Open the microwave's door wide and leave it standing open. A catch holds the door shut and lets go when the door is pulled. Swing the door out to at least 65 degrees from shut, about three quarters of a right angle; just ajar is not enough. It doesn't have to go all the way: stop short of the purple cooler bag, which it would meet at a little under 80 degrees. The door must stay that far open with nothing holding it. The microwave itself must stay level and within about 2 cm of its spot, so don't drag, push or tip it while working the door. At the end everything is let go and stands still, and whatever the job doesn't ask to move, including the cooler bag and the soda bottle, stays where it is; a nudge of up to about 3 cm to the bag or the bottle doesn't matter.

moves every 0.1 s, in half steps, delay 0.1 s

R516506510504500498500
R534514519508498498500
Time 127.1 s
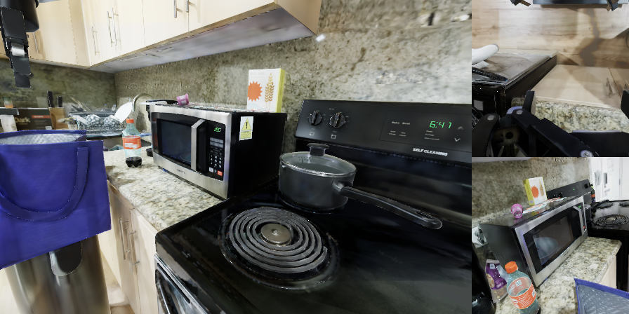C515 R395497351516597480428525564087e339433255

R559524533514498496500
R579530539518498494500
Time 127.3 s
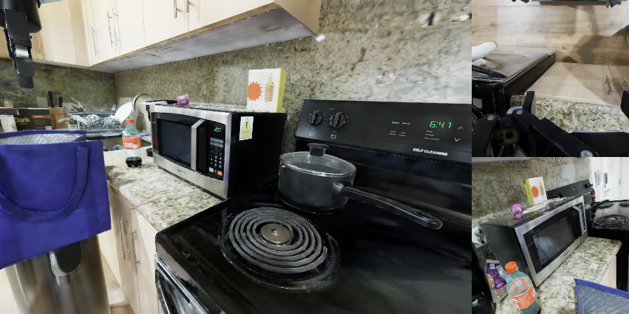C515 R397498354516597483428524565087e339432255

R570526529514498494500
R576528529514496494500
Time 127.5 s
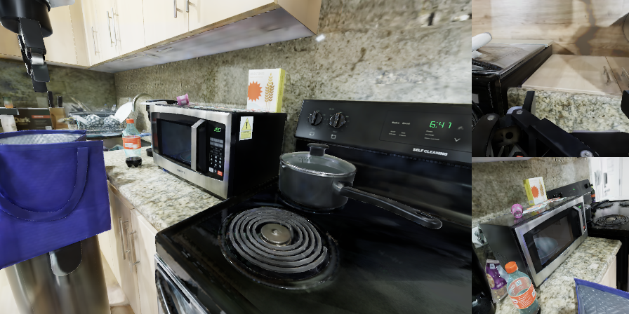C515 R403501357517598488428521567087e340432256

R579528533516496492500
R568522527514494492500
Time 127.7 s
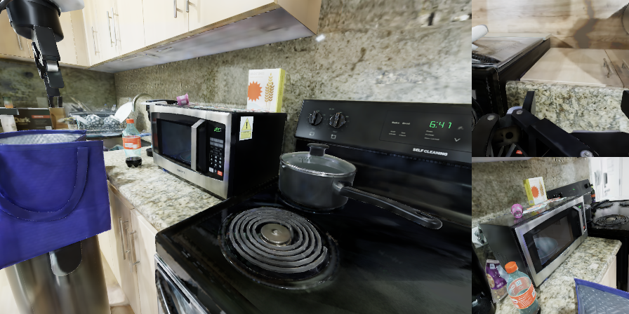C515 R407503359518598492428519567087e341431258

R574524529514494492500
R579526533516494492500
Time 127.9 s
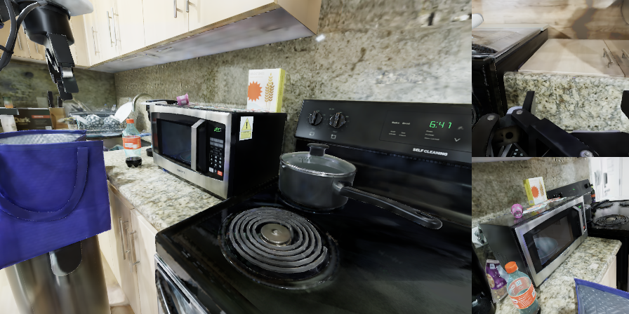C515 R412505362520598495428518567087e342431259

R568522527514496492500
R574526529514496492500
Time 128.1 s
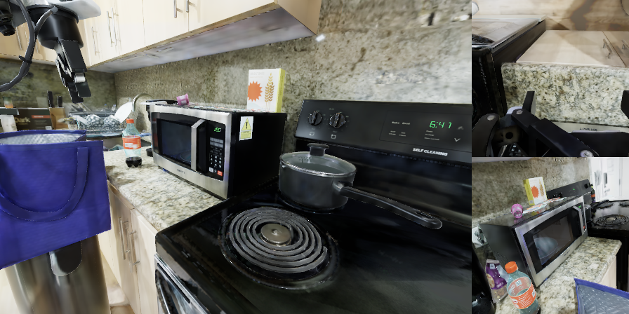C515 R416506365521598500428515568087e344430260

R579526533516496492500
R568522527514494492500
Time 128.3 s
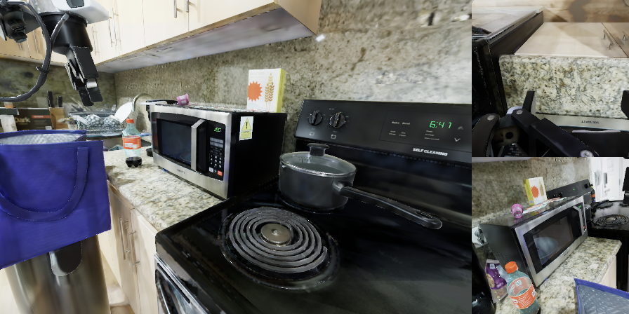C515 R421508367522597504428514568087e345430262

R574524529514494492500
R579526533516494492500
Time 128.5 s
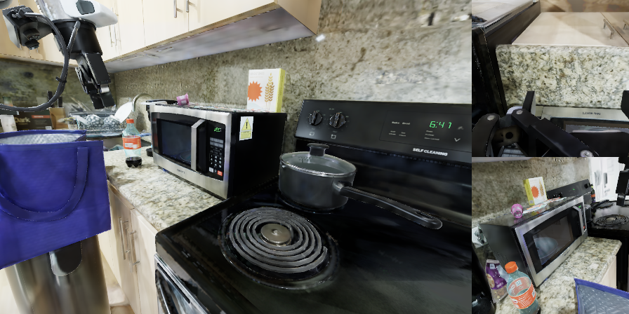C515 R425510370523597508428512568087e347429263

R568522527512496492500
R572526529514496492500
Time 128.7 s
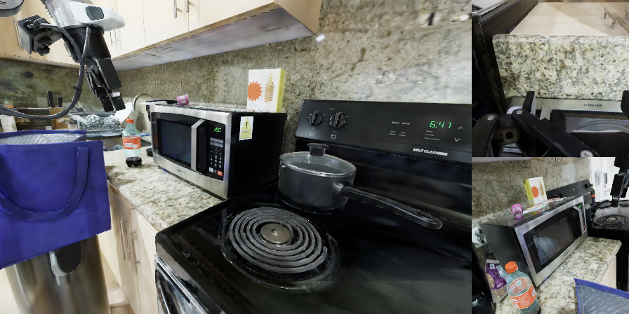C515 R430512372525596513428510568087e349429265

R579528535516496490500
R566522529512494492500
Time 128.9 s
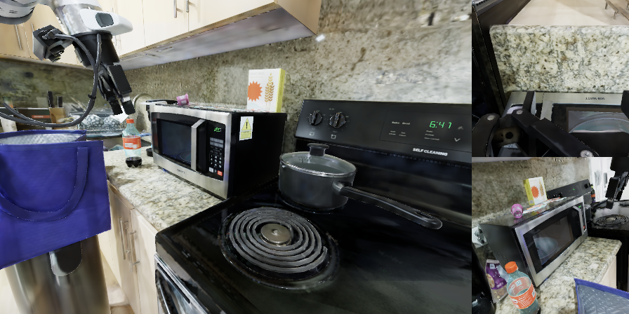C515 R435513375526595517428508569087e352428267

R572526529514494492500
R579528533516494492500
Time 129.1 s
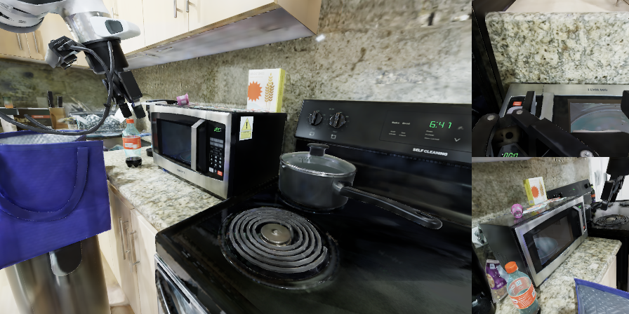C515 R439515377527594520427506568087e354428270

R568522529514496492500
R568526529514496492500
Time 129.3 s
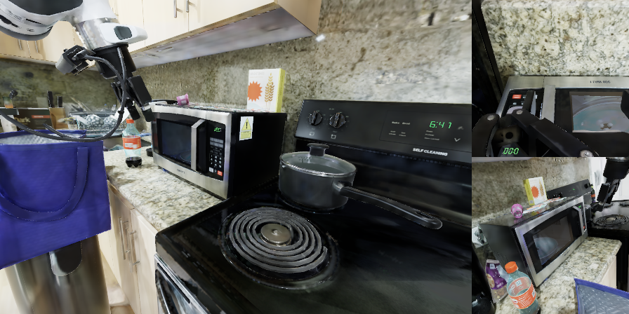C515 R444517380529593524427505568087e357427272

R567524531514496494500
R556518527510496494500
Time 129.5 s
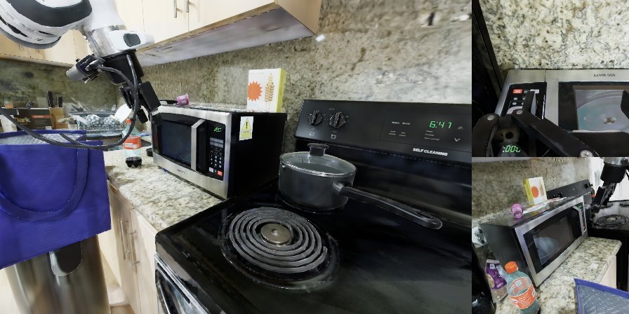C515 R448519382530591528427504568087e360427274

R552516525510496496500
R548510525510496496500
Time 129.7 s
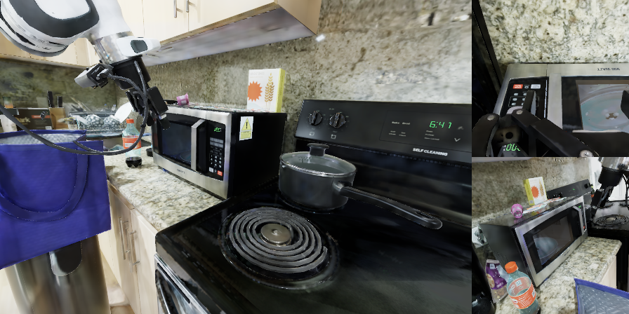C515 R452521383531590530427503568087e362427276

R544508525510496496500
R536504519508496498500
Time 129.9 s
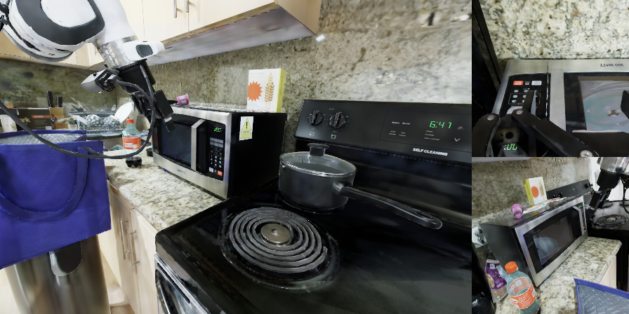C515 R454522385532589532426502568087e364427278

R532504517506498498500
R528500516506498498500
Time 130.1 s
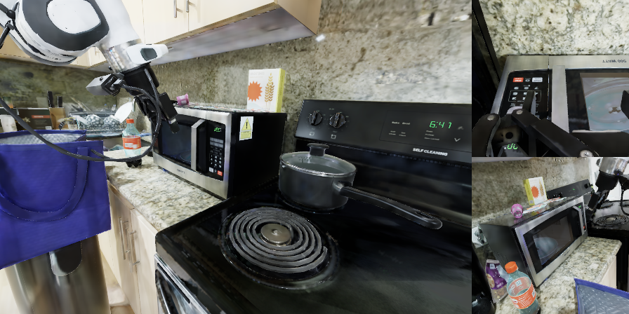C515 R456523386532589533426502567087e366428279

R528500516506498498500
R526500516506498498500
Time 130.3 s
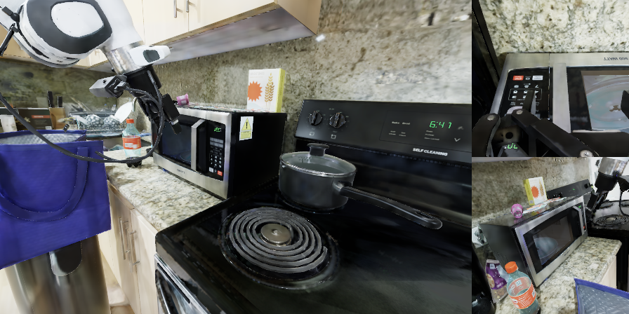C515 R457523386533588534426501567087e367428280

R526500514506498500500
R526502514506496500500
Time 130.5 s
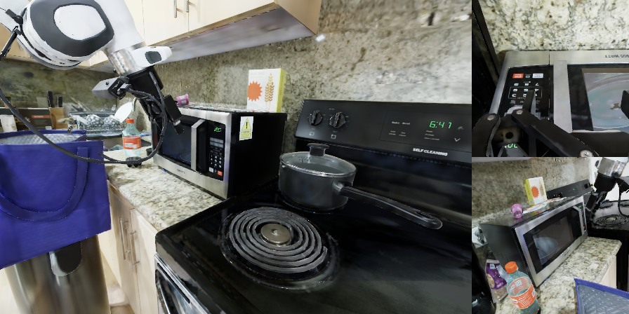C515 R458524387533588535426501567087e367428280

R524500512506496498500
R522500512
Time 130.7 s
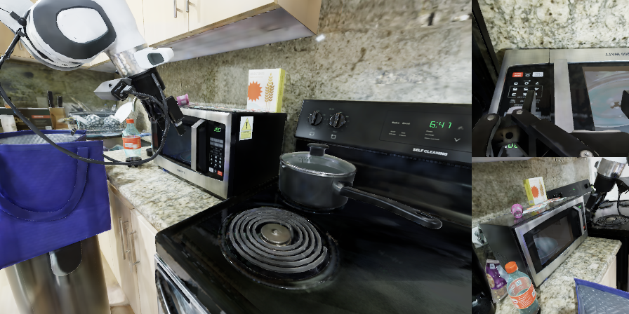C515 R460524388533587536426500567087e368428281

R516498510
R512496508
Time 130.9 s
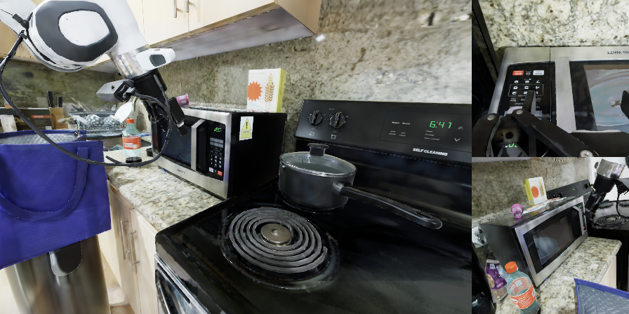C515 R460524388533587537426500567087e369428281

R512494506
R510494506
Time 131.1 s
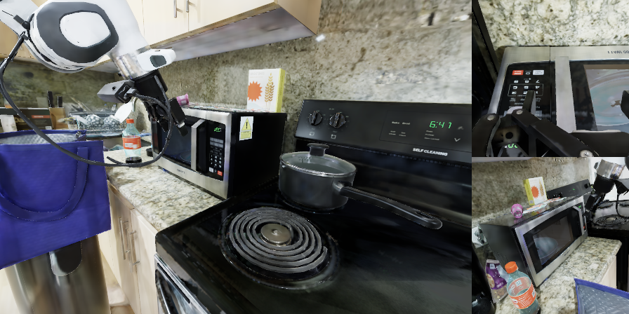C515 R460524388533587537426500567087e369428282

R510494506
R508496504
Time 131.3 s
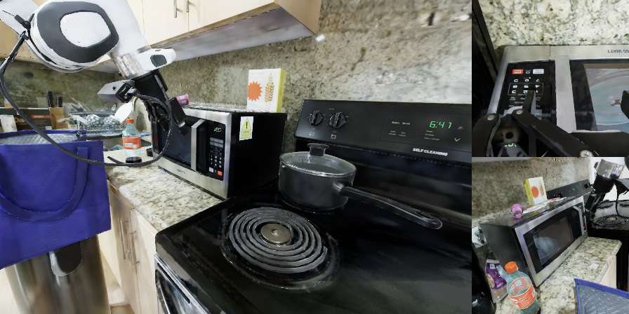C515 R461524388533587537425500566087e369428282

R506498504
hold
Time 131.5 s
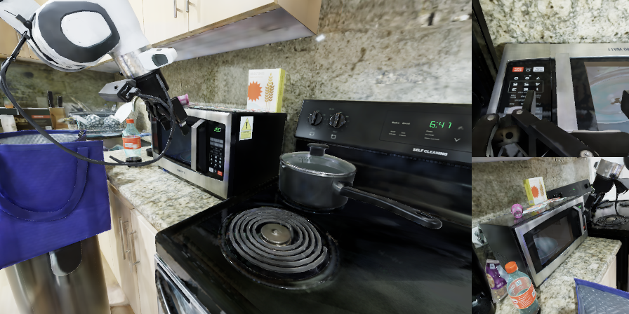C515 R462524389533587538425500566087e369428282

hold
hold
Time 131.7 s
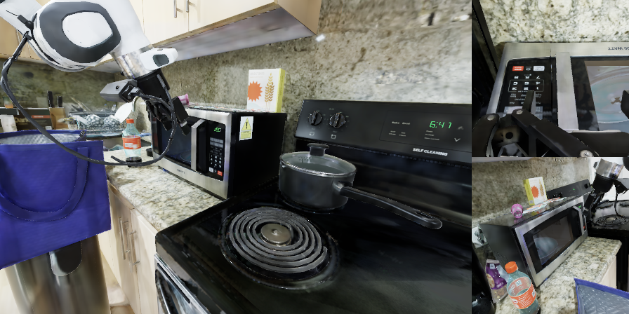C515 R462524389533586538425500566087e370428282

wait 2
R512506512500500500493
R526510526500500500493
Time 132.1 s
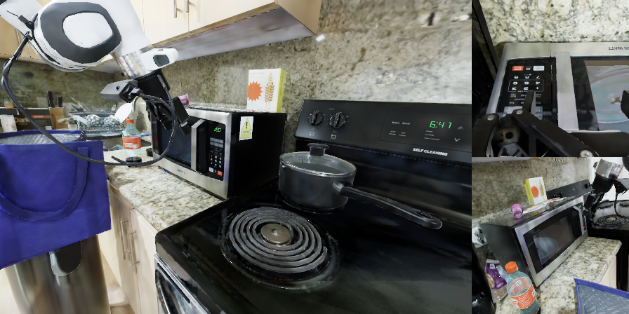C515 R462524389533586538425500566085e370428282

R541516537500500500489
R549520545500500500494
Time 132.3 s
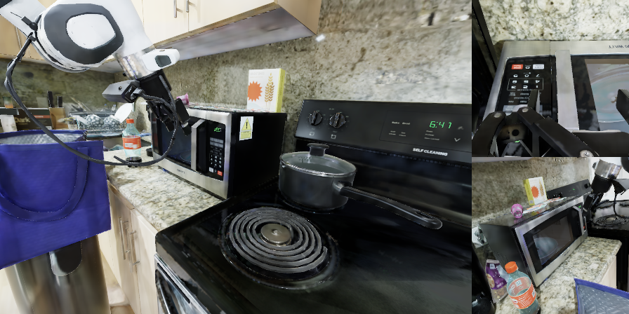C515 R464524391533586538425500566078e372429284

R551520543498498500490
R549518541498498500495
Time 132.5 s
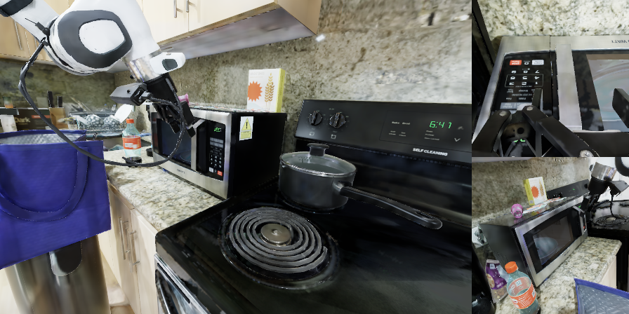C515 R467526394533586538425499566072e375430287

R541514533498498500494
R532510525
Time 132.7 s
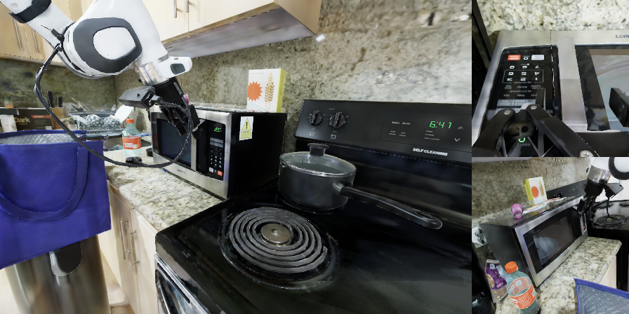C515 R470527397532586538425499566068e378431290

R522506516
R516504510
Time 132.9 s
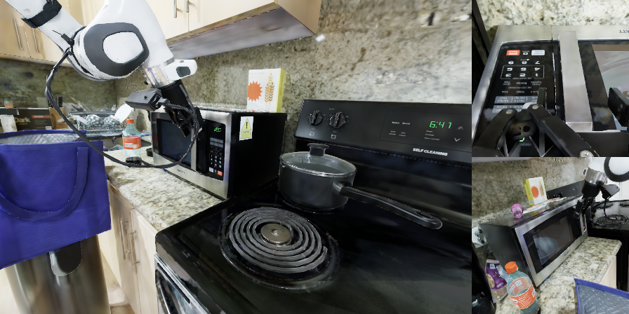C515 R472528399532586539424499565066e380432292

R510500504498500500460
R506500500498500500460
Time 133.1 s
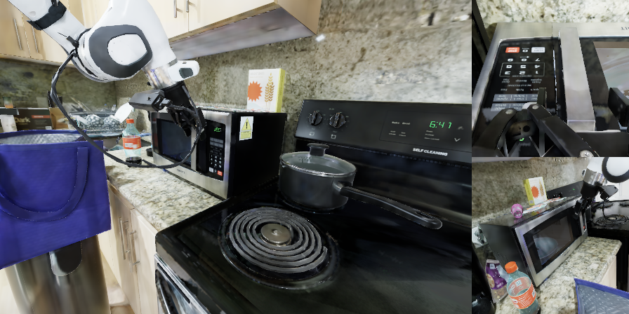C515 R472528399532586539424499565063e381432292

R502500498498500500460
R502500496498500500460
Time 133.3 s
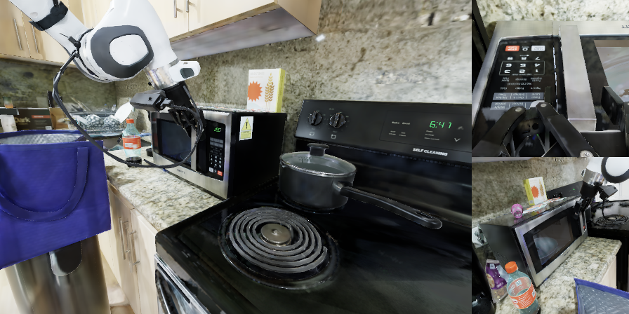C515 R473528400532586539424499565044e381432292

R500500496498500500460
R500500496498500500464
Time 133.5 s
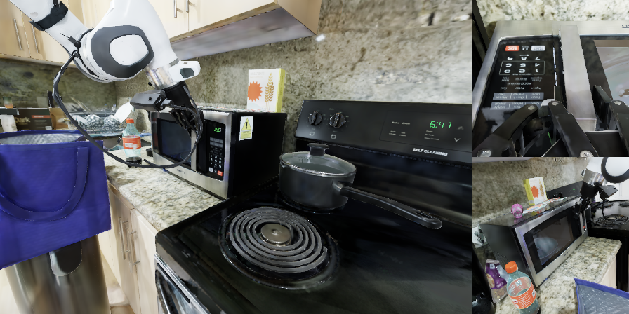C515 R473528399532586539424499565027e381432292

R500500496498500500473
R496500500498500500475
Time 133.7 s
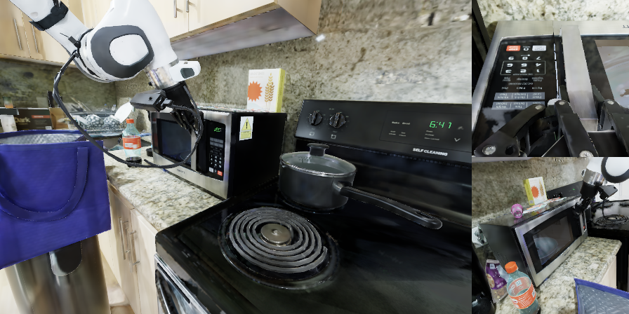C515 R473528399533586539424499566025e381432292

R496500500498500500475
R496500500498500500475
R496500500
R496500500
R496500500
R496500500
R488500492498502500490
R482500486498506500490
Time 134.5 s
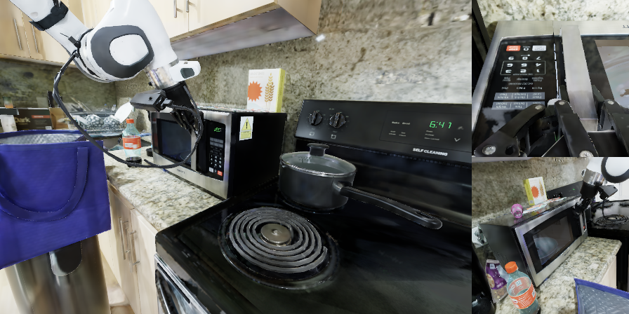C515 R473528399533586539424499566025e381432292

R468500475498512500490
R455500463498516502490
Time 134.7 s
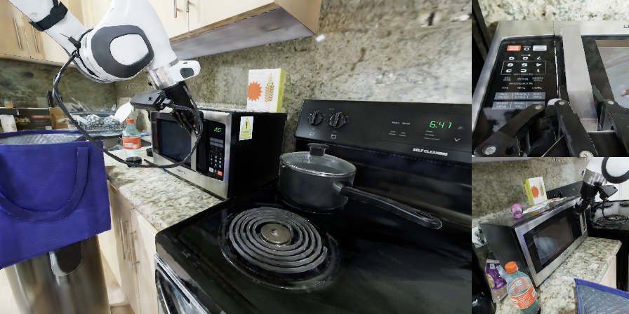C515 R473528399534586538425500566025e381432292

R431500445500524502490
R407500430500532504490
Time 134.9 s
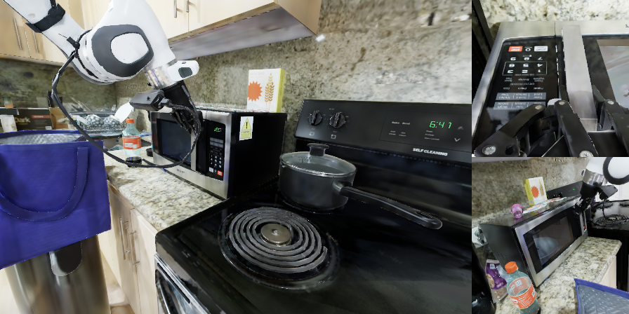C515 R472528399536586536427501569025e380432292

R411500433502526504490
R397500430502528504490
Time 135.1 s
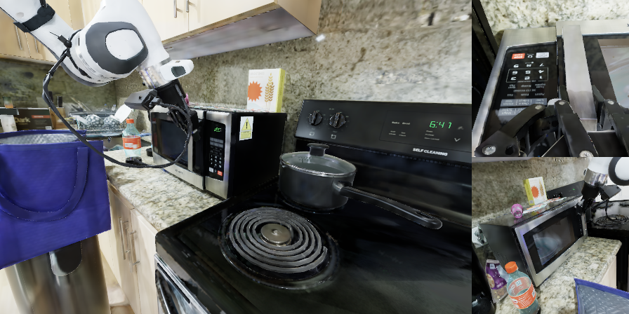C515 R468528395538586533432501574025e377430289

R391500432502530504490
R387500434502532502490
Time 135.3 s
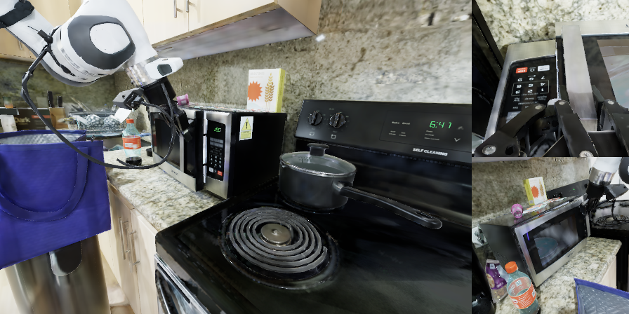C515 R463528391540587531438501578025e373429285

R411500451502524502490
R407500456502524502490
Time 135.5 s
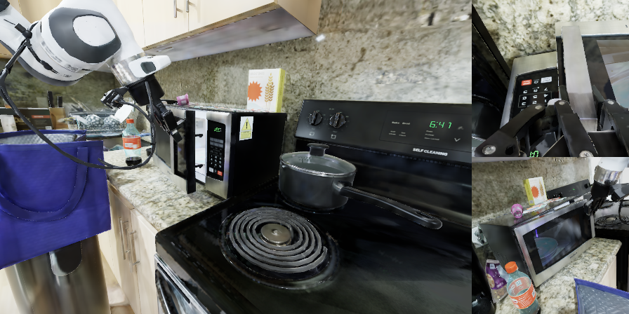C515 R457528387541587528444501583025e368428282

R403500458502526500490
R393500456502530500490
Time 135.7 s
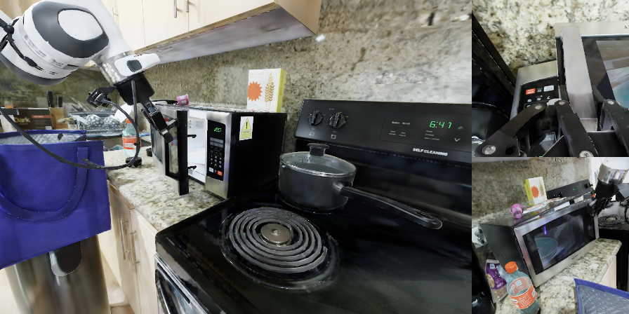C515 R452528384542587525448501586025e364428279

R411500465502524500490
R407500470504524500490
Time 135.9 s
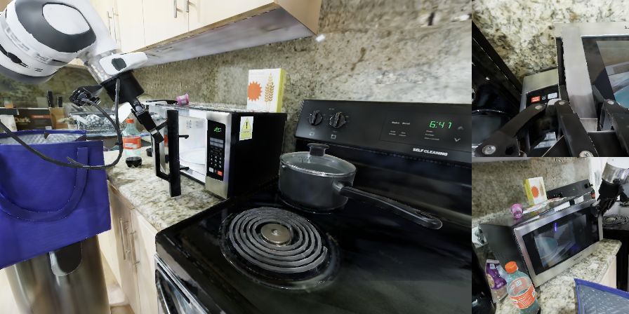C515 R446528381544587521455501589025e360427276

R404500474504526498490
R396500472504528498490
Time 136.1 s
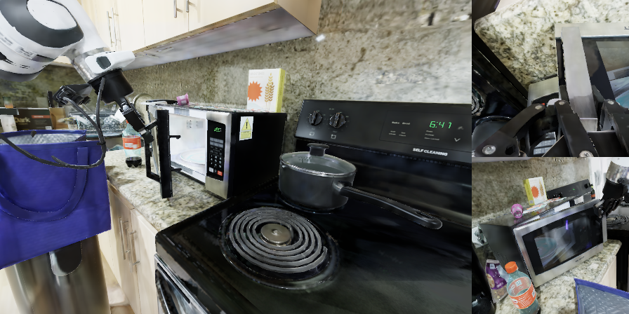C515 R441528380545587519460501592025e356427274

R416500479504522498490
R412500483504522498490
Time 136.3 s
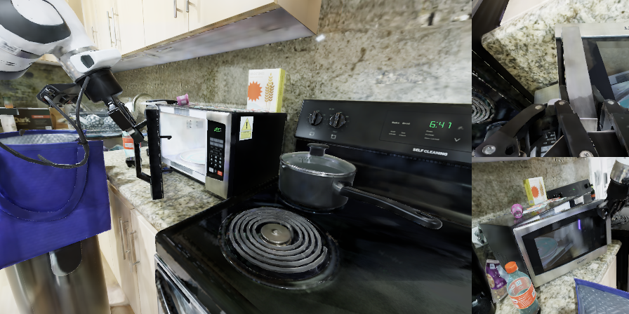C515 R435528378547587515467501595025e352428272

R408500486504524498490
R394500486504528500490
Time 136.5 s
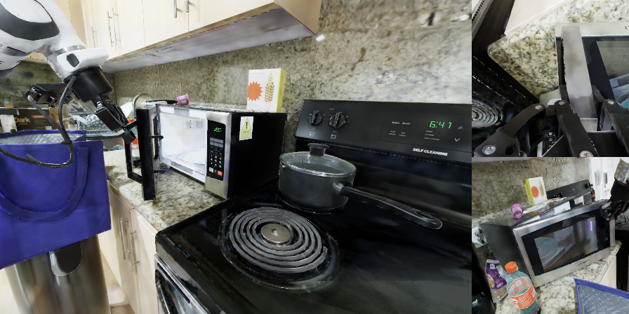C515 R430528377548587513472501596025e349428270

R414500491504522500490
R408500496504522502490
